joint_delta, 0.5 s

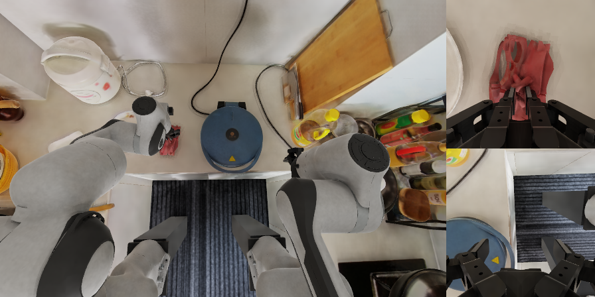R joints -1 -41 0 -154 1 112 46, 322 -261 307, -2 2 -100, -100 4 2, 85. L joints -2 20 -6 -132 4 151 -56, 522 186 64, 0 0 -100, 0 -100 0, 12. Camera 270 -8 921, 22 -7 -97, -2 -100 6

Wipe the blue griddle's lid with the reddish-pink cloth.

L506515506502504515509488
